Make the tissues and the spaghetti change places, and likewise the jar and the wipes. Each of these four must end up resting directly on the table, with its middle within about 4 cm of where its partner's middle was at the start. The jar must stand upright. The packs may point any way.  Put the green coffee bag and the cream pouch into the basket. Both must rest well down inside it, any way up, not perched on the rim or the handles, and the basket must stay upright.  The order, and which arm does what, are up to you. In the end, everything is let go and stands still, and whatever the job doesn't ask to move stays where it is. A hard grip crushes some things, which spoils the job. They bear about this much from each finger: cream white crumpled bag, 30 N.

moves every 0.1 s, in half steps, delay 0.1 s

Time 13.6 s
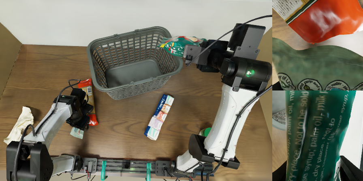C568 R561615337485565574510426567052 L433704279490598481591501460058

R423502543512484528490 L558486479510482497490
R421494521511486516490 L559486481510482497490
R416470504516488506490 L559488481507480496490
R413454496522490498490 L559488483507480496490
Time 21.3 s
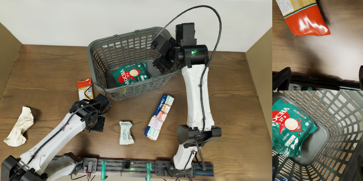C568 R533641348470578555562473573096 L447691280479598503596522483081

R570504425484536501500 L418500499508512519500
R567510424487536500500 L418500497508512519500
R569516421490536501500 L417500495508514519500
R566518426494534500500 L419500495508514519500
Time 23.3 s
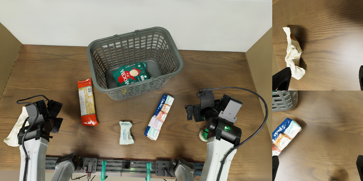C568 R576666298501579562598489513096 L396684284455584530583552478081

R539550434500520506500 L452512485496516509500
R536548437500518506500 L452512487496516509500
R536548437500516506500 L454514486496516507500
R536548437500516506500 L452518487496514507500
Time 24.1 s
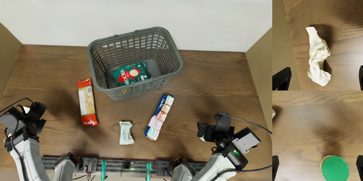C568 R593678277512577562599497485096 L375681285448576539574563476081

R514534463 L480524489496512501500
R509532472501502504500 L486524489496510499500
R507534473501502504500 L485522490498508499500
R506536471500504506500 L483522491498506501500
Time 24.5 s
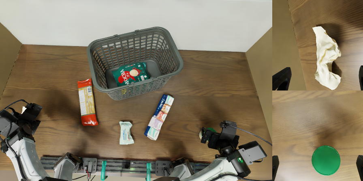C568 R598681271516575564598498478096 L369681285447574542571566474081

R503534476500504506500 L487518491498506501500
R503530480 L491516492
R499528484500502506500 L493518490
R497526484500502506500 L493514492498504501500
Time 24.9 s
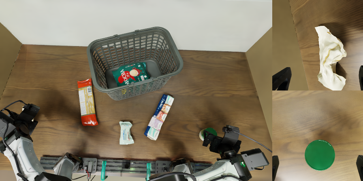C568 R601684267518575564597499474096 L366682285447573543570566472081

R497526484498502507500 L491510492
R497526484498502507500 L491510492
R496526487498502507500 L493512490500502500500
R493522490 L495508491
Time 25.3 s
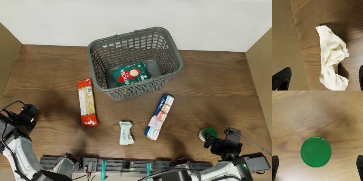C568 R602685265519574564596500472096 L364682285447572544568567472081

R490520493 L500508492
R488520495 L504512491
R488520495 L502512491
R488520495497498505500 L502512491
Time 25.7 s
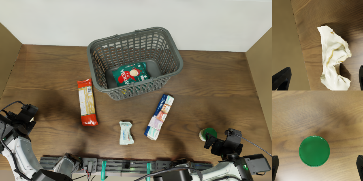C568 R602686265519574564596500472096 L364682285447572545568568472081

R491514496 L504512491
R495508497 L506512492
R498506499 L505508494
R498504499
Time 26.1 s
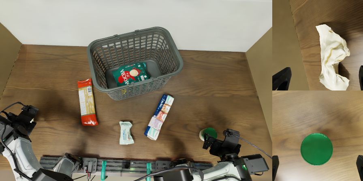C568 R601688265517575564596501473096 L364684284447573544568567471081

hold
L500496500
L500496500
hold
hold
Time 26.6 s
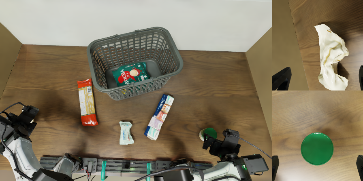C568 R601688265517575564596502473096 L364684284447572545568567472081

hold
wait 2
R496524495 L494528500504500507500
R493546490 L487558500510498514500
R495544491 L494564493507498508500
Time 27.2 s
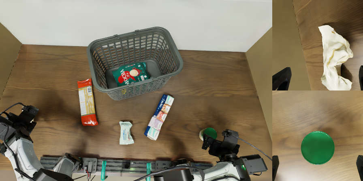C568 R600692264517575564596502472096 L362686285442566548563574476081

R500544500 L496576493506500505500
R504550507501500498500 L488578501509500508500
R499562511 L490600501509500508500
R494544508 L501584496
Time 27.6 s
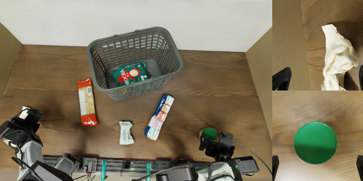C568 R601701263519575564596500472096 L359695285435554553555582483081

R497534518 L497572503496500493500
R506526527 L482550516
R504530528 L475548520499500498500
R500530523498504507500 L477542519
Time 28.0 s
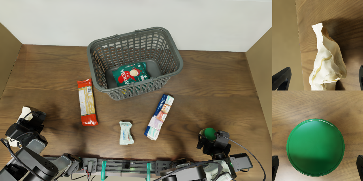C568 R601706267518574565596500473096 L357705286435555553555581483081

R500520515497504505500 L484526515
R501516512497504505500 L482518516
R504514513 L477508521
R504514513 L475506522
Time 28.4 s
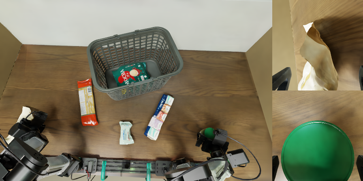C568 R601709268517575564596501473096 L356710287436557552556580482081

R501514512 L473502522
R503514512 L474502524
R503514512 L474502524
R503512510 L477504521
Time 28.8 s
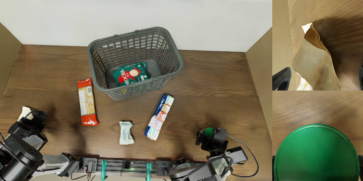C568 R602711270517575564596502472096 L354711288436557552557580482081

R500508508 L480500518
R502504506 L484496515
R502502506498502501495 L484494515502500501495
R502502506498502499495 L486494515502500501495
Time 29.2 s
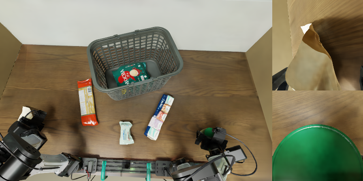C568 R602712271517575564596503472096 L353712289436557552557580482080

R502500506498500499493 L486496517502500501493
R501502502498500501493 L491498511502500501493
R502500501500500500493 L493500506502498499493
R502500501500500500493 L497500503500498500493
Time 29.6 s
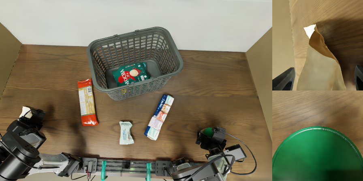C568 R602712271517576563596502472086 L351712290436556553556581482070

R502498501500500500493 L499498502500500500493
R502498501499500498493 L501500502500500500493
R502498501499500498493 L500500500500500500493
R502496501501500498493 L502502499500500500493
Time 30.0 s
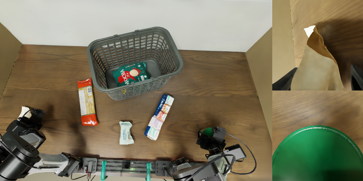C568 R602712271517576563596502472075 L351712291436556553556581483058

R502496501502500499493 L500500500500500500493
R502496501502500499493 L500500500500500500493
R502498499502500499493 L500500500500500500493
R502498499502500499493 L500500500500500500493
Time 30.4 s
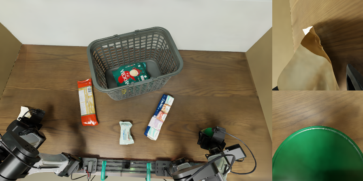C568 R602712271517576563596502472068 L351712291436556553556581483048

R500498500502500499495 L500500500500500500493
R500498500500500500495 L500500500500500500493
R501498502500500500506 L500500500500500500493
L500500500500500500493
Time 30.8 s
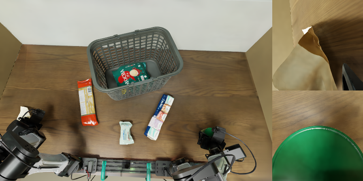C568 R602712271517576563596502472068 L351712291436556553556581483038

L500500500500500500493
L500500500500500500493
L500500500500500500495
L500500500500500500495
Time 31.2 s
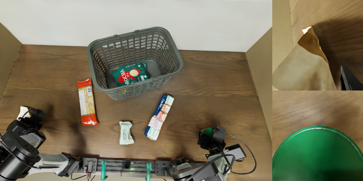C568 R602712271517576563596502471068 L351712291436556553556581483036

L500500500500500500506
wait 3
R502482499 L500474500
R500466500 L502446499
R499442504 L519406507502502493500
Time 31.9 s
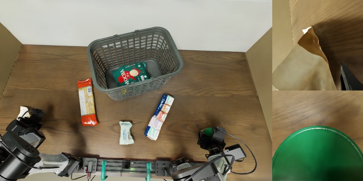C568 R600712270515577562596505471068 L352711290437559551559579481036

R503424510502496491500 L529370521508504491500
R491430517504494491500 L529356533515504495500
R477444519502492491500 L527366536520502496500
R466458518500492494500 L534394532516502489500
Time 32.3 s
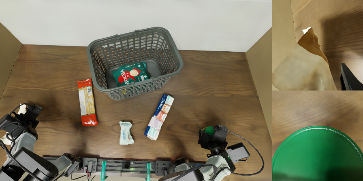C568 R598703272514577563596504473068 L357696292443564552565574480036

R479468514499494496500 L527426521512502490500
R477472515499494496500 L528422525514502492500
R469474515499494496500 L537418527513504488500
R459470518498492494500 L544406531515504487500
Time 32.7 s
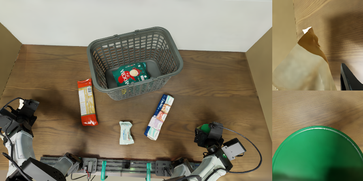C568 R590699274511577563598504479068 L364686295451569553572566480036

R473476514499496496500 L531416526517504493500
R472482512498498499500 L535420525516504491500
R466482512498496499500 L545426524513504486500
R456476515499494496500 L553414532514504485500
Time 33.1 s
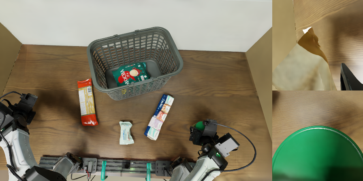C568 R583696277508578562599503484068 L370676299457572555577561481036

R472480512 L539422528516502491500
R474482510499500498500 L541424526516502491500
R467482510498498499500 L549428523513502486500
R456478513498496499500 L558420529514504485500
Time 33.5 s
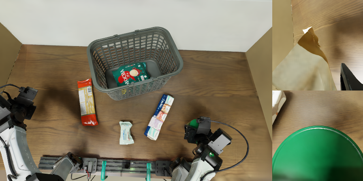C568 R575695278504578562599503489068 L377667303464573558581555481036

R472478512 L543430525516502489500
R476476511501502496500 L545440524513502488500
R472474512501500496500 L555442524510502485500
R462474513501498496500 L563434531512502484500
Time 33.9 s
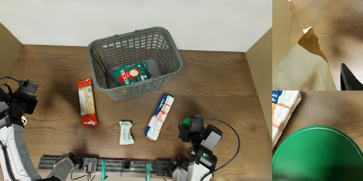C568 R567693280501578562600503494068 L385657308470573562584551482036

R476476511 L545450526511500488500
R476476511501504496500 L543458525509498487500
R473474514501502496500 L551460525504498486500
R463472517503500497500 L561450532507500488500
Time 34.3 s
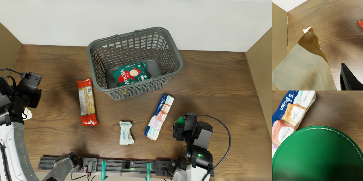C568 R560691282498579561600503500068 L395650313476572565587545481036

R479474514 L542458523508498491500
R477476513503504497500 L542462521507496490500
R472474517503502495500 L549464523505498488500
R462474519503500495500 L563456530507500488500
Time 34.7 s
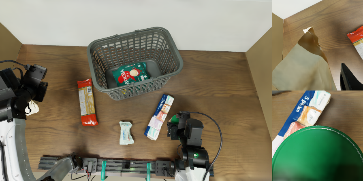C568 R552689283494579561600504505068 L404644318482571568589541481036

R478480517503504495500 L544464521508498491500
R478482519503506495500 L545464518508496491500
R471478523505504494500 L549464519505496490500
R460476526507500496500 L564458525507498488500
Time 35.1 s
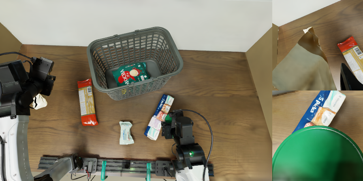C568 R544689284491581559600504509068 L414638323487570570591537480036

R476476526509504495500 L543466519505496490500
R476478526510504497500 L543464512505496490500
R468476526510502497500 L549458511505498490500
R456478528508500498500 L562448513507502488500
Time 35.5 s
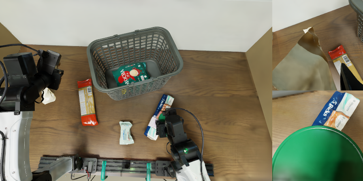C568 R537688285489580559599504513068 L424633326493569572593532479036

R470478525507502496500 L543460510505500490500
R472478525510504497500 L542458507505500488500
R466480527512502497500 L546454501504502486500
R455478530512498497500 L559442502506504484500
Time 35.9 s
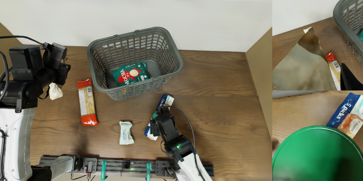C568 R530689287487581558599504516068 L434626328499568573594526477036

R468480526510502497500 L544454500507502488500
R467482524510502497500 L546454501507504488500
R462482526512500497500 L552456499504508486500
R450482527512498497500 L565446500506512486500
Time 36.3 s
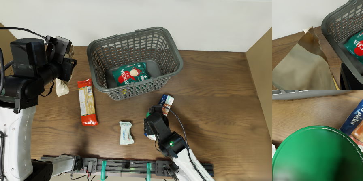C568 R523689288486581557598504520068 L441618329505565575595521475036

R466484525510500497500 L548458499505508488500
R465486523512502497500 L552462501507510490500
R459486523512500499500 L560464505508514491500
R449488523512498499500 L573460508508518491500
